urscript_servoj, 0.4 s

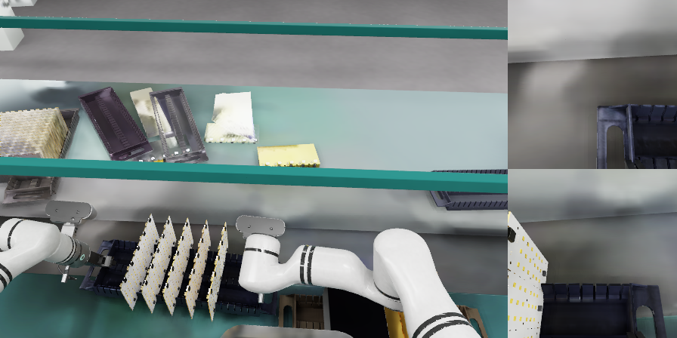R joints 86 111 -144 -61 -125 -73 264, 406 12 62, 37 -2 -93, -6 -100 0, 3. L joints -25 -70 112 69 110 58 -185, 430 414 64, 38 -2 -92, -5 -100 0, 3. Camera -26 17 884, 70 3 -71, 5 -100 0
servoj([1.5040, 1.9428, -2.5106, -1.0622, -2.1830, -1.2827, 4.6089]) # right
rq_move(241) # right
servoj([-0.4421, -1.2158, 1.9549, 1.2081, 1.9197, 1.0076, -3.2359]) # left
rq_move(242) # left

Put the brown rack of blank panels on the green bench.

servoj([1.4958, 1.9181, -2.4839, -0.8700, -2.1257, -1.1822, 4.3886]) # right
rq_move(255) # right
servoj([-0.6123, -1.2969, 1.9820, 1.0152, 1.9336, 1.0257, -3.2222]) # left
rq_move(255) # left
